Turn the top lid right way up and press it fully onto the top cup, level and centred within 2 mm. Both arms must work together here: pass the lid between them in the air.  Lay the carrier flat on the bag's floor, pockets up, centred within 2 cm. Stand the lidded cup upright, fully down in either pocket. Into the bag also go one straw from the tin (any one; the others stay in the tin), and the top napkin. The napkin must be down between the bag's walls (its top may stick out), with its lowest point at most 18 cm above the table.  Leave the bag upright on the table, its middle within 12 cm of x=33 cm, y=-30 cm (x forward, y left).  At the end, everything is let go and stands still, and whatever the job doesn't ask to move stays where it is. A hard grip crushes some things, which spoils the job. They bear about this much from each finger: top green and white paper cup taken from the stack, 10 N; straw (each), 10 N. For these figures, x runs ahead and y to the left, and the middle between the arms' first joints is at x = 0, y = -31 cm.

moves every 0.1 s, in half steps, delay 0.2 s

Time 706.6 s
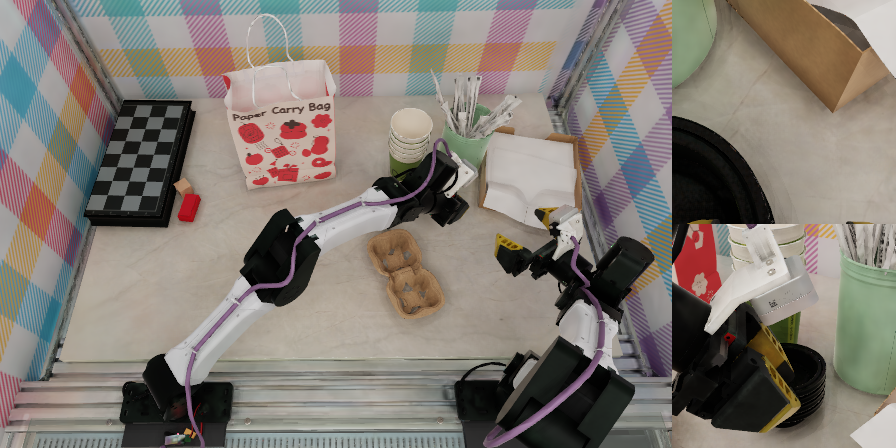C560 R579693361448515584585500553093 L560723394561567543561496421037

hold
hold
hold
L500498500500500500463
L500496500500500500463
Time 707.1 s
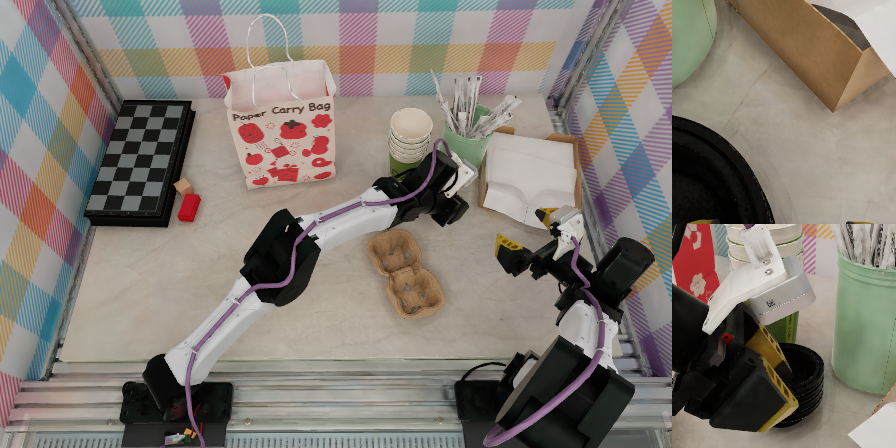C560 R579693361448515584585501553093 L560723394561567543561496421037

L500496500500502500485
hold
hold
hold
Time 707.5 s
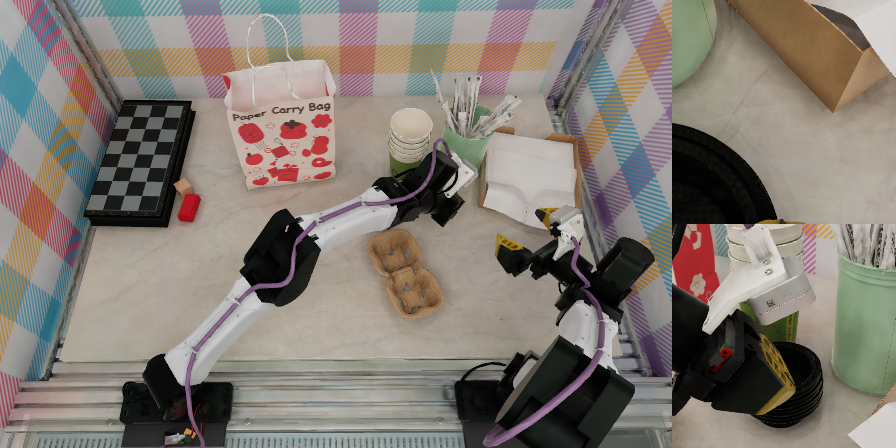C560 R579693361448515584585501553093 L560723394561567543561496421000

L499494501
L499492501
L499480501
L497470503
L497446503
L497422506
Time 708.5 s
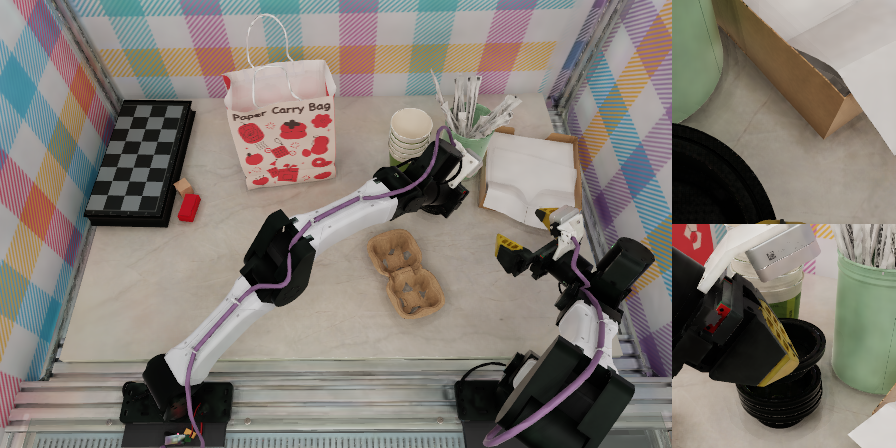C560 R579693361448515584585501553093 L561714395561566544561496421000

L497488500
L499486501
L501484501
L500484503
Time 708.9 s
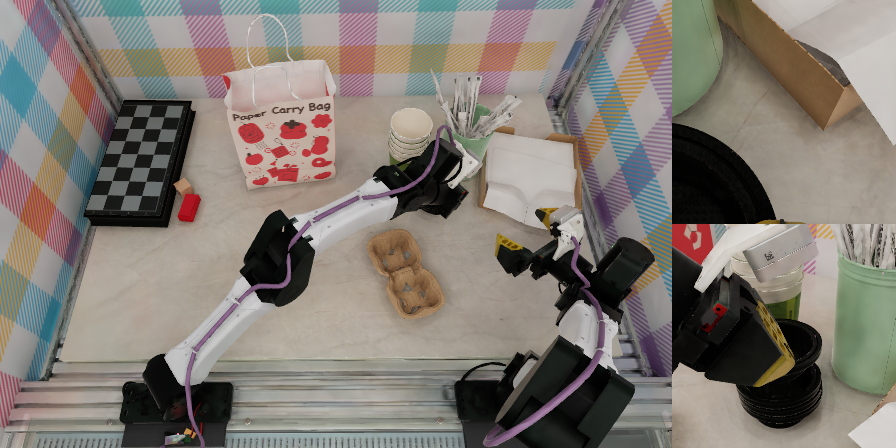C560 R579693361448515584585501553093 L560715394560568543561496421000

L500488503
L500494503
L500494503
L500494503
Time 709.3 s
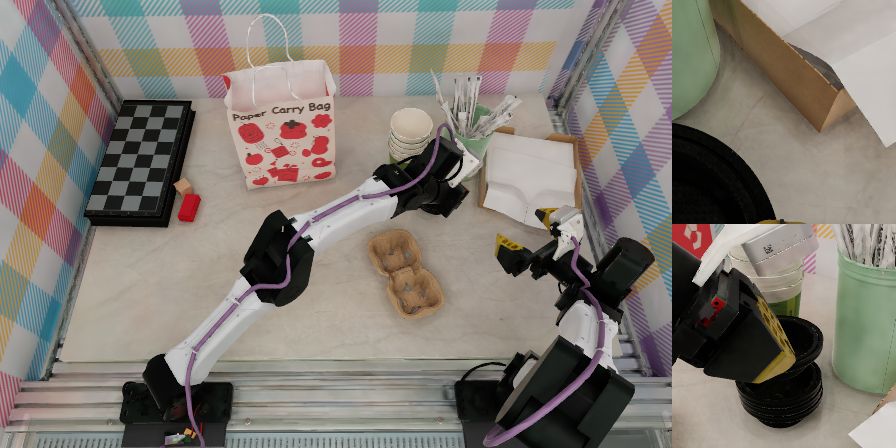C560 R579693361448515584585501553093 L561714394561567542560496420000

L497496503
L499496501
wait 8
R496498502493500505500 L482476490
R492494503488500511500 L466452481
R486488506484500515500 L455426470
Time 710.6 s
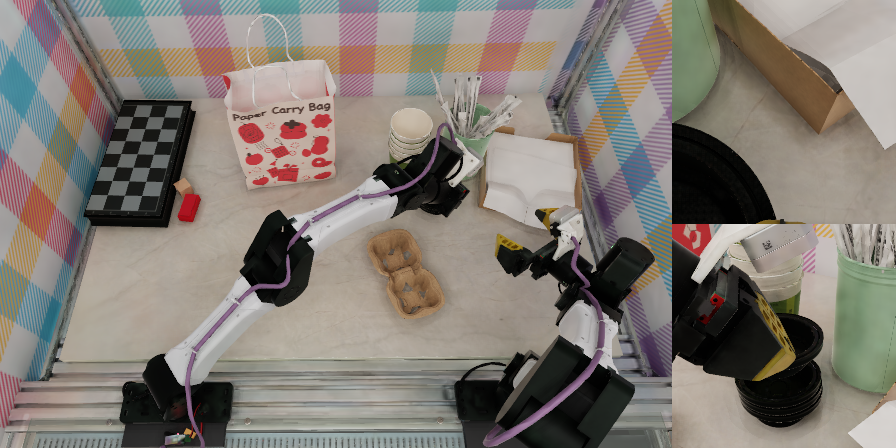C560 R579694361448516584585502552093 L560715394560568542560496420000

R489480509488500513500 L469408480505498491500
R486472509489498515500 L472396480508498485500
R486470509488500516500 L469406478506496484500
R483468509485500519500 L457422470502496486500
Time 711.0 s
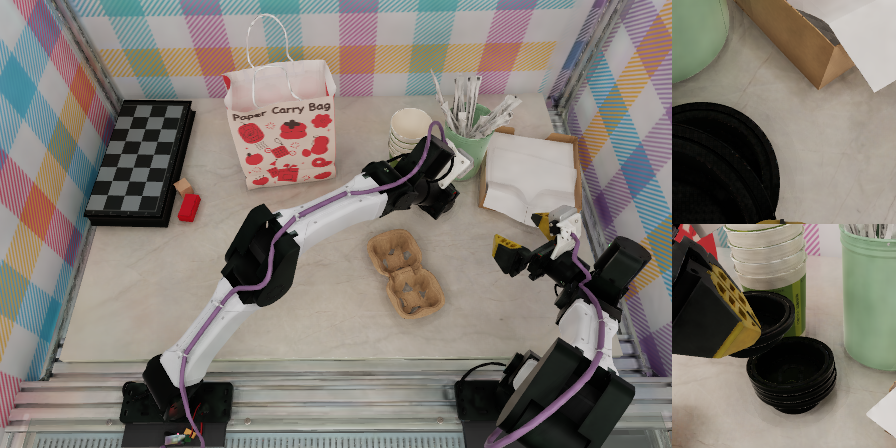C560 R578695361448519583585513550093 L553705389560568542560496420000

R485468511489500515500 L469434478502496486500
R484466512484500521500 L475430480500492470500
R479466514477500525500 L478428480499488456500
R474460514473500530500 L481436480494484446500
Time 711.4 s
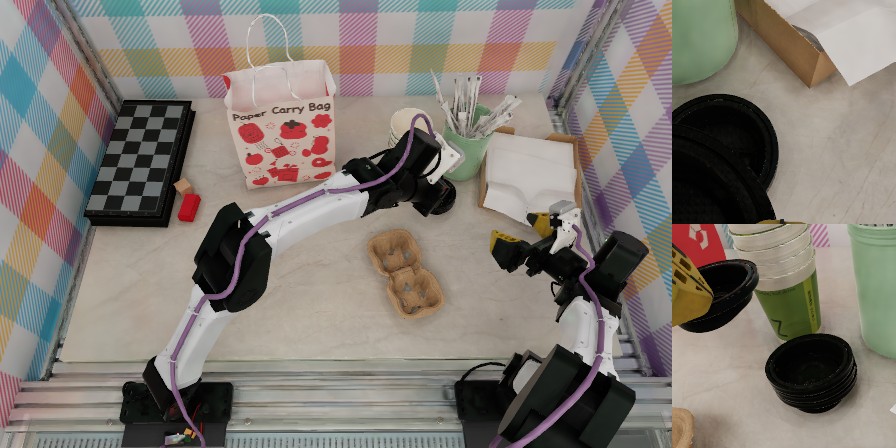C560 R576694361446521582584526548093 L547696385562565543561494421000

R472462513472500534500 L494426486497482438500
R474466511471502536500 L504420493499482432500
R474466511468502536500 L504422493501482431500
R472462513468502536500 L501420493499482429500
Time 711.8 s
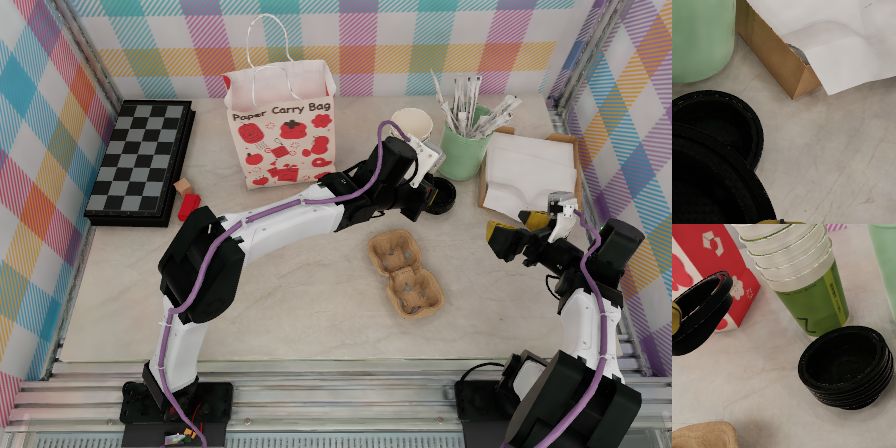C560 R572691363443525578577548541093 L541692380572552547564476427000

R472462513468502536500 L500416492499482429500
R472466513467504537500 L498412490500482428500
R472470513467504537500 L497408489500482428500
R472468516467504537500 L495410488500482428500
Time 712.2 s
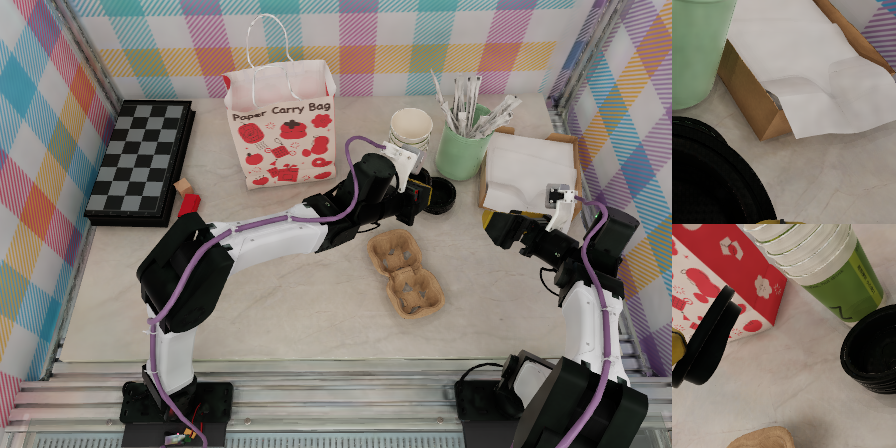C560 R568688364439527575569564533093 L539689378578536551562460433000

R474468517467502537500 L492410488500480428500
R474466517468502538500 L489412482500480428500
R472464516468502538500 L489412477500480428500
R471464514468502538500 L486410477500480428500
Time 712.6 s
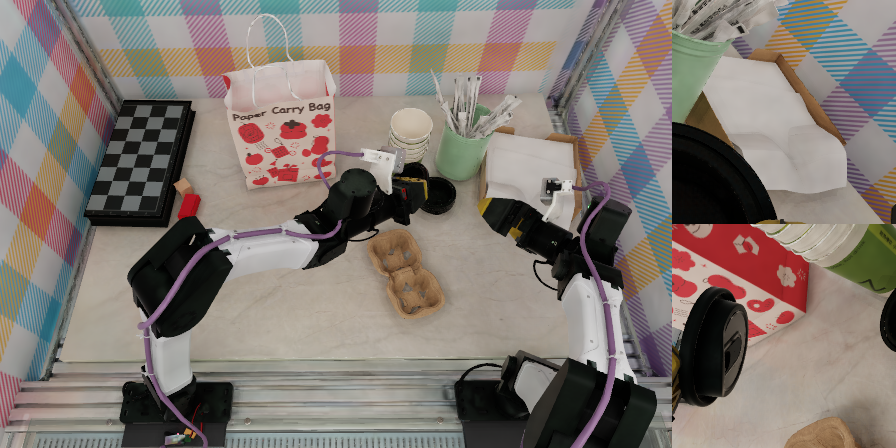C560 R564686365436529571556581518093 L537683378580515558554442439000

R471460514469502537500 L482410478500480428500
R472460516469502537500 L478416480499480429500
R471462514469502537500 L475428477498480431500
R470462516469502537500 L473440479496480432500
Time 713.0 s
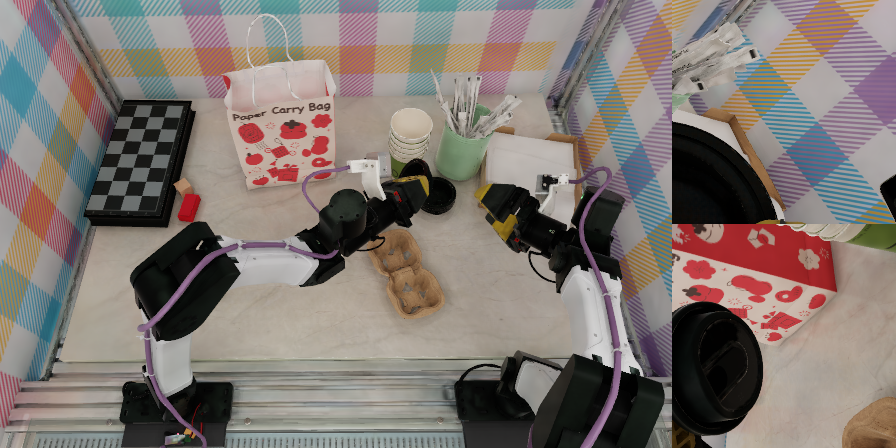C560 R561684366432528567540592502093 L535674375576492564540428443000

R470460516469500537500 L475454480492480434500
R470456519472500537500 L482480487492486452500
R471452520474500535500 L490506493491490471500
R477456517486500525500 L494520497494494486500
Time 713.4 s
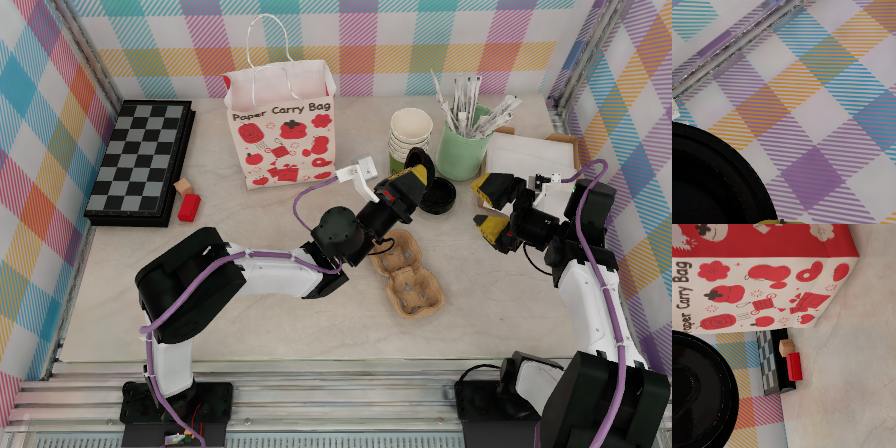C560 R557683367428528563522596482093 L532662372565470570521419445000

R478454515489498525500 L501528496493498493500
R480454517493498523500 L507534495494500497500
R477452517493498523500 L510538495493500499500
R475452515493496523500 L510534495493500502500
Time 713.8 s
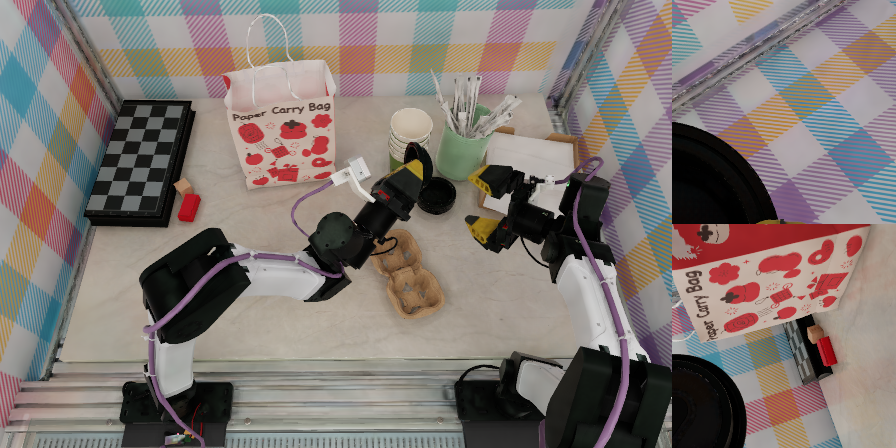C560 R554682368426527561507594467093 L530661372561466572517417446000

R475450515493496523500 L507522495
R475450515493496523500 L501504496
R478452512498496517500
R482454511505494512500
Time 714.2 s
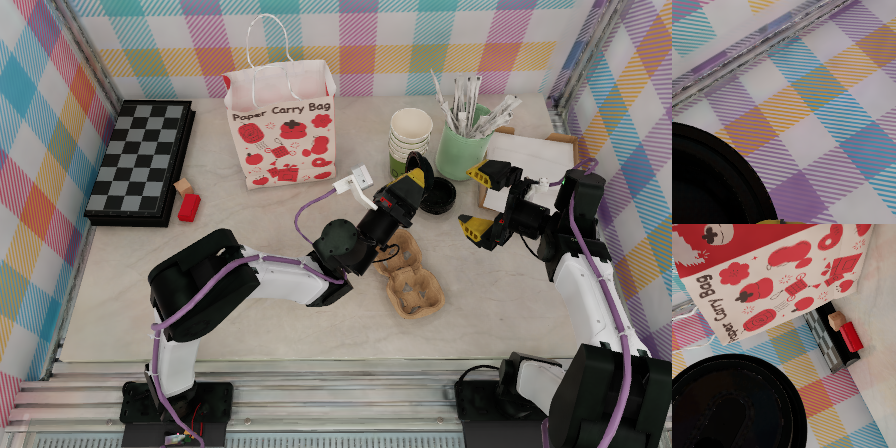C560 R552681369424525560498591458093 L531665371561468573517416449000

R488458511510494507500
R489460509513494504500
R488462508513492501500
R488464508513492501500
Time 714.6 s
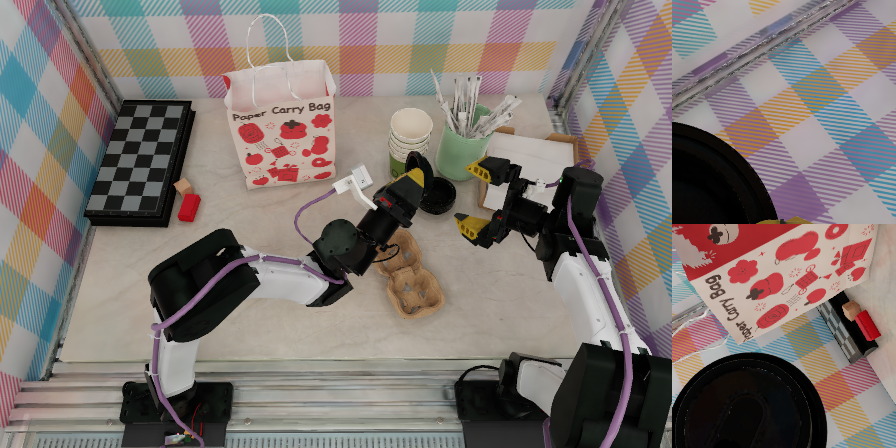C560 R552680370424524560493589455093 L531665371561468573517416449000

R489468506513494501500
R493480502509494502500
R496490499
R499496499
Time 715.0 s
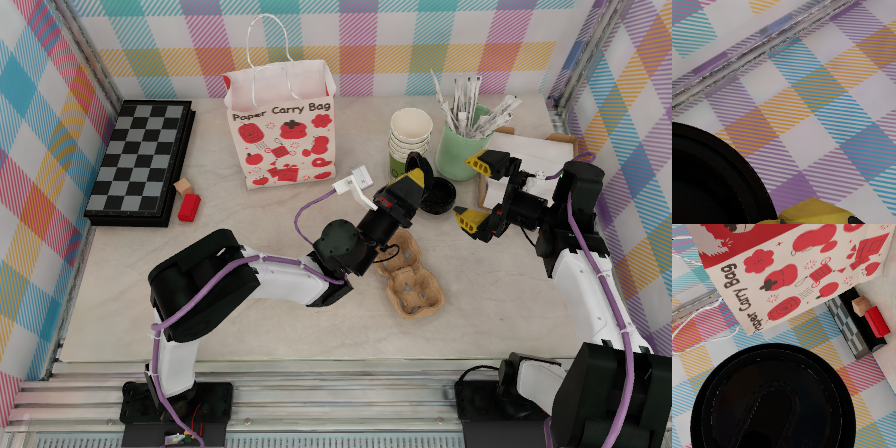C560 R550676371422521559494591460093 L531665371561468573517416449000

hold
hold
hold
hold
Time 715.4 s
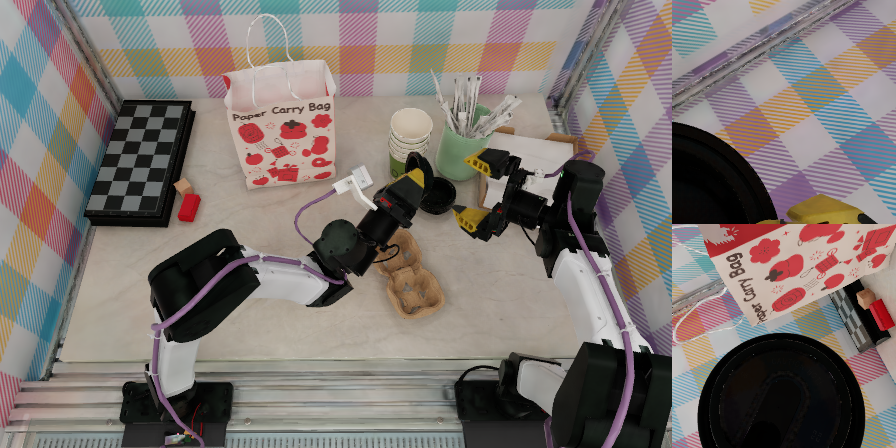C560 R550675370421520558494592460093 L531665371561468573517416449000

R481502510
R461504519
R450506525
R459508530500508497500
R475506531500514497500
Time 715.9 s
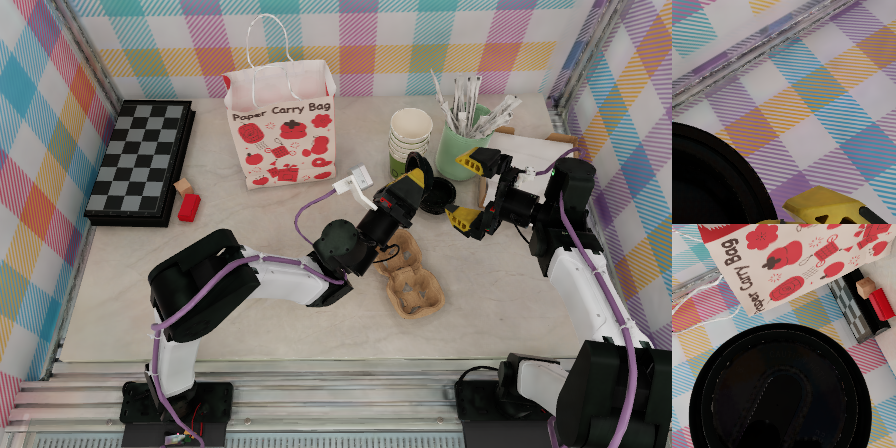C560 R543675371418519554495591460093 L531665371561468573517416449000

R480504528500514497500
R486504525500514497500
R487504521500512497500
R491502519501512496500
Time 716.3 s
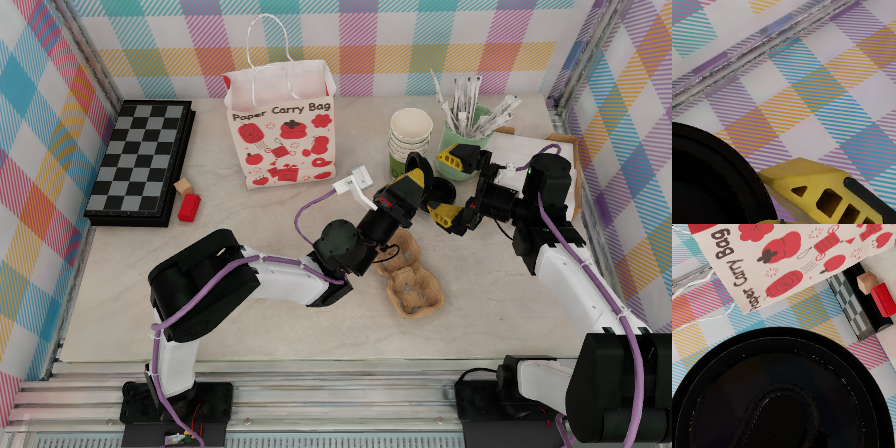C560 R538675373418520554495591459093 L531665371561468573517416449000

R498502517503512497500
R497500516503510497500
R495500514503510497500
R491500510501510499500
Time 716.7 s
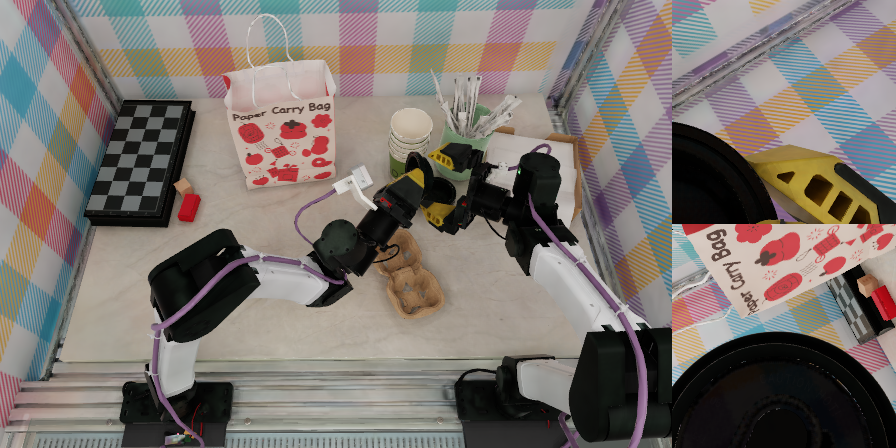C560 R535675374419520555495591459093 L531665371561468573517416449000

R493500510501510499500
R501500511501510499500
R506502511501510499500
R508502510503508497500
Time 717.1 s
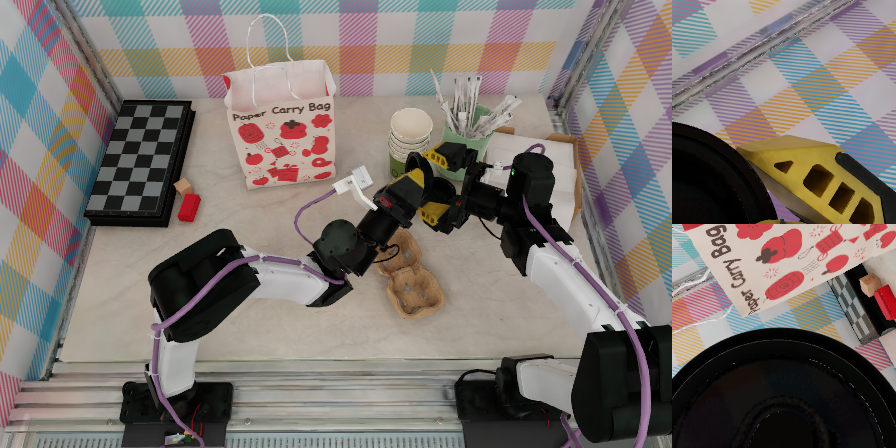C560 R533675374419520555494591459093 L531665371561468573517416449000

R508502510503508497500
R508502510503508497500
R506502508503506497500
R505502507501506499500
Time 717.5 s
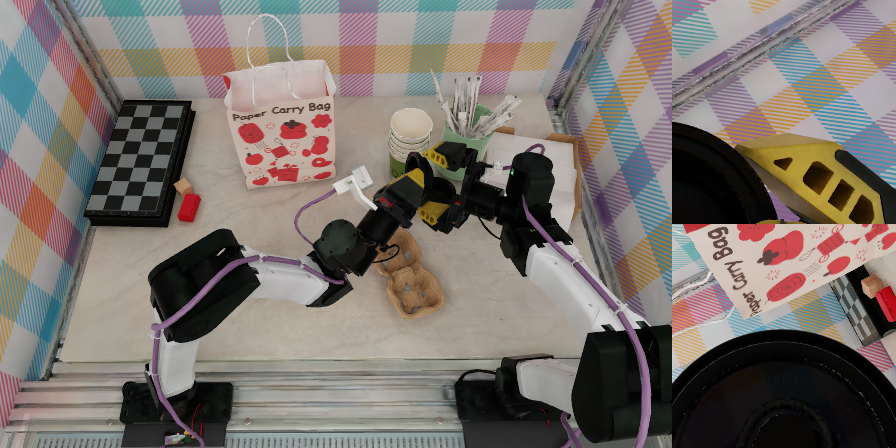C560 R533675375420520556494591459093 L531665371561468573518416449000

R506502505
R504502504
R503500503
hold
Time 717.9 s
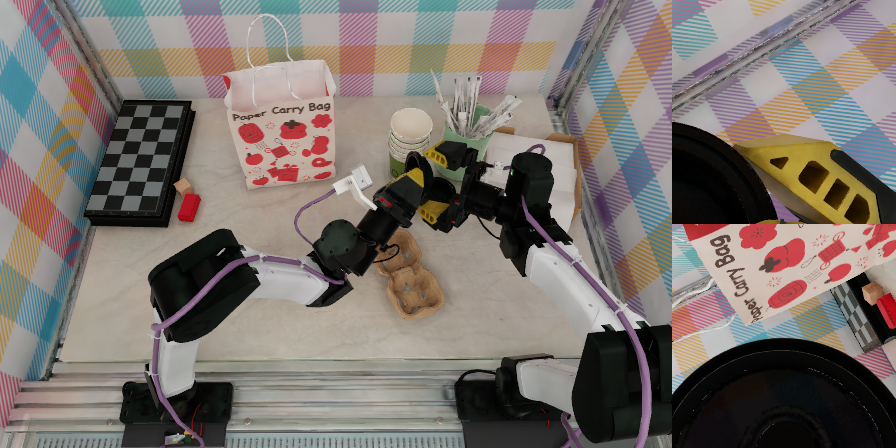C560 R533675375421521557494591459093 L531665371560468573517416449000

hold
hold
R503500500500500500495
R503500500501500499495
R500500500501500499491
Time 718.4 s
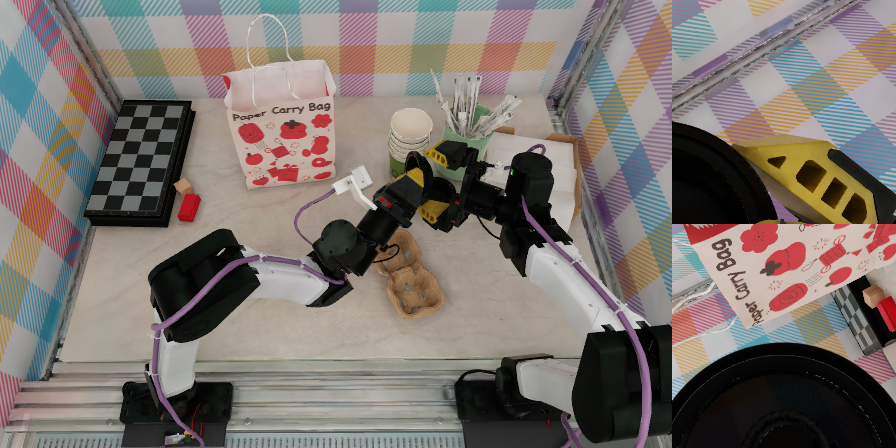C560 R533676375421521558494591459091 L531665371560468573517416449000

R499500499501500499491 L501504501
R500498500501500499491 L501504501
R501496501503500500491 L503506503
R501496501503500500495 L504506501
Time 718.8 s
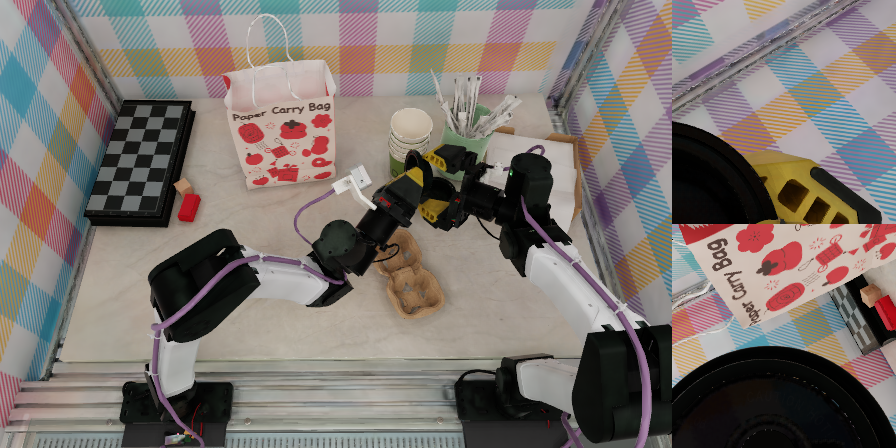C560 R533676375421521557494591459082 L531664371560467573517416448000

R500496500503500500495 L503506503
R500496500503500500495 L503504503
R499496499501500501491 L503504500
R497500494499498501491
